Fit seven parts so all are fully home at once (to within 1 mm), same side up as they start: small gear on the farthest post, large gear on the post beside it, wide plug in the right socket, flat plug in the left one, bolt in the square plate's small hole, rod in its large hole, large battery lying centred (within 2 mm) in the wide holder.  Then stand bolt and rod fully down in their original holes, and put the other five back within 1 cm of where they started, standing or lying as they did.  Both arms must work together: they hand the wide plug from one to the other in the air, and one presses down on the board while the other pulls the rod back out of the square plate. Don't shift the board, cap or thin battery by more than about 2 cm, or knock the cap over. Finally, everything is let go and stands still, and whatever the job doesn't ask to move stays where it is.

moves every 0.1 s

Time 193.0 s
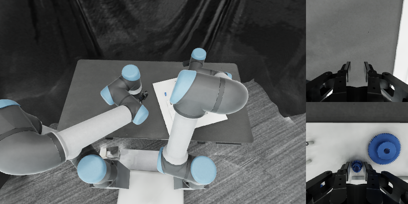C563 R560757413500600500597500524030 L473729366500600501597500525026

R500500501500500500507
hold
hold
hold
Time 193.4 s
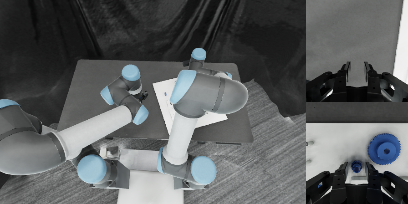C563 R560757413500600500597500524034 L473729366500600501597500525026

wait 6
R500496500
R500493500
R500488500
R500485500
R500487500
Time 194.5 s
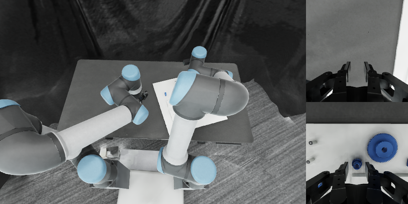C563 R560753413500600499597500524034 L473729366500600501597500525026

R500490500
R500495500
R500497501
hold
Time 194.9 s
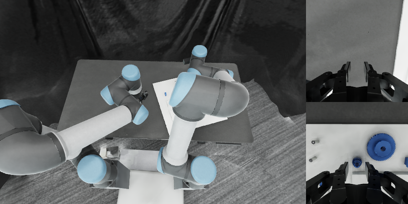C563 R559751413500600500597500524034 L473729366500600501597500525026

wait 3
R498497493
R492493476
R484489451
R477488430
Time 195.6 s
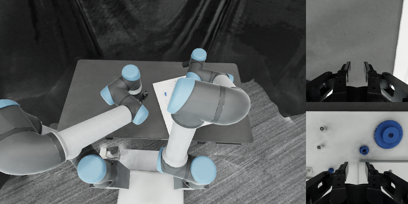C563 R556749402500600500597500524034 L473729366500600501597500525026

R473490416
R471495412
R472501416
R477505431
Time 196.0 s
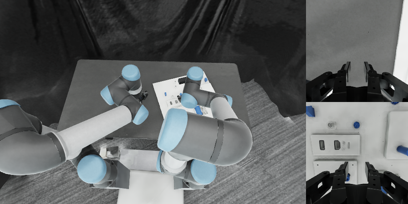C563 R547747371500600500597500524034 L473729366500600501597500525026

R485506455
R494504480
R499502494
hold
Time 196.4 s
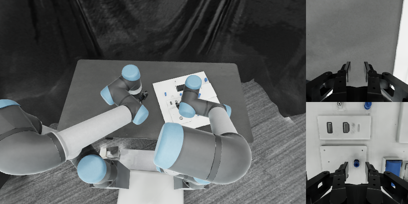C563 R545748363500600500597500524034 L473729366500600501597500525026

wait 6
R500505500500500500495
R500509500500500500495
R500509499
R500508499
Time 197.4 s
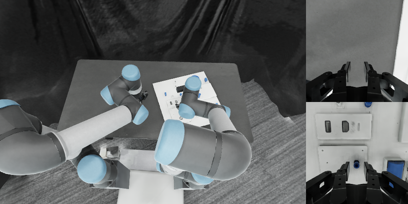C563 R545751363500600500597500524029 L473729366500600501597500525026

R500509499
R499510500
R499506500
R500503500
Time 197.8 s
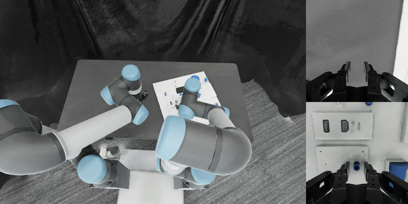C563 R545753363500600500597500524029 L473729366500600501597500525026

hold
hold
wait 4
R499500500500500500471
R499500500500500500471
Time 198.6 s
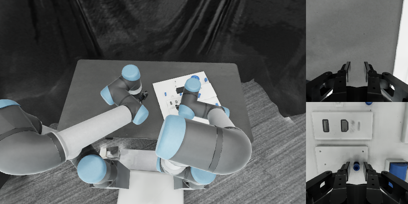C563 R545753363500600500597500524019 L473729366500600501597500525026

R500500500500500500473
R500500500500500500489
R500498500500500500489
R500497501500500500489
R500496501
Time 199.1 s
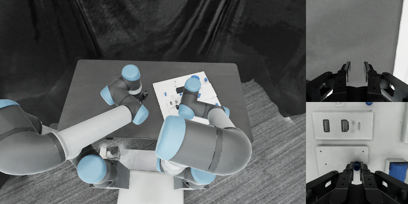C563 R545753363500600500597500524011 L473729366500600501597500525026

R500495502
R500494501
R500493501
R500488501
